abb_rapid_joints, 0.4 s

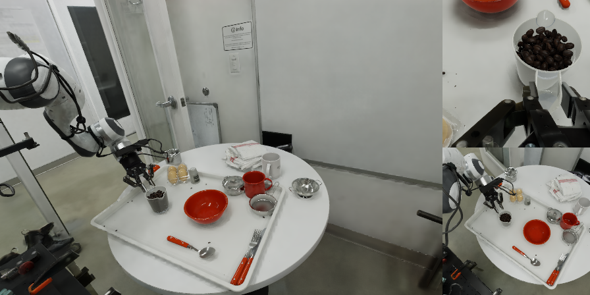R joints 28 60 6 -79 -38 100 -26, 545 194 82, -13 -71 -70, -98 18 0, 26. Camera 136 -516 578, 72 54 -43, 54 -83 -14
MoveAbsJ [27.9,60.1,5.9,-79.1,-38.2,99.8,-26.1], vmax, fine, tool0;
g_MoveTo 26.0;

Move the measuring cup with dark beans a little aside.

MoveAbsJ [27.5,57.2,6.2,-81.8,-37.9,100.3,-26.1], vmax, fine, tool0;
g_MoveTo 0.0;
